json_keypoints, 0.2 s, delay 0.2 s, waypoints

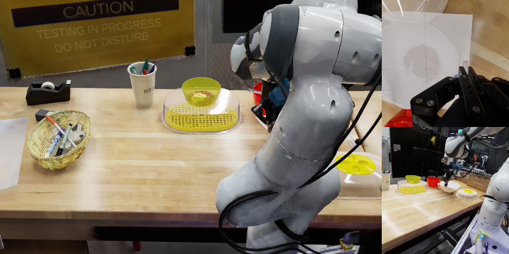R 376 -159 95, -2 -3 -100, -15 99 -3, 8. Camera -654 353 917, 78 -21 -59, -26 -97 0
{"arm": {"points": [377.6, -155.1, 215.2, 377.7, -172.8, 95.7, 373.3, -144.8, 94.9]}}

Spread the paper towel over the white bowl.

{"arm": {"points": [382.1, -154.5, 218.3, 384.0, -165.4, 98.4, 380.4, -145.7, 98.2]}}
